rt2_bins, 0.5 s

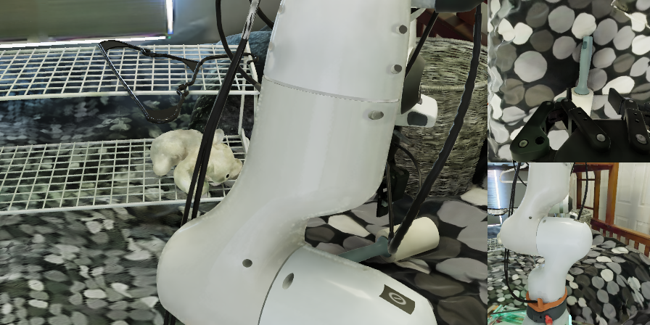R 550 146 448, 3 1 -100, 46 89 2, 60. Camera -400 -218 1081, 73 48 -49, 55 -83 0

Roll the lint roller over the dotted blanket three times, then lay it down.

0 128 129 114 129 130 127 83
